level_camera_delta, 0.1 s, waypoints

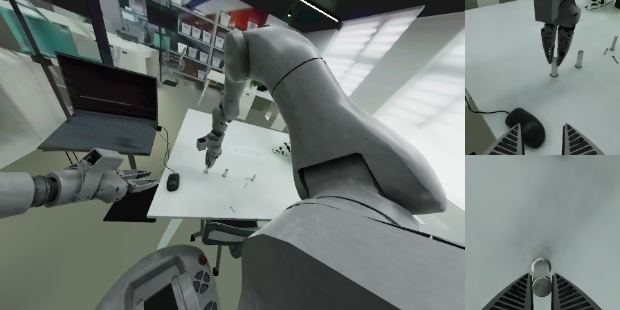R 29 576 573, 0 100 0, -54 0 84, 20. L -176 453 321, 43 57 70, 85 0 -53, 41. Base. Head -38 45. Camera 659, 20 61 77, 95 -31 0

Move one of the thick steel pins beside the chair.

R489506486502474497480 L500500500500500500502 B499500500
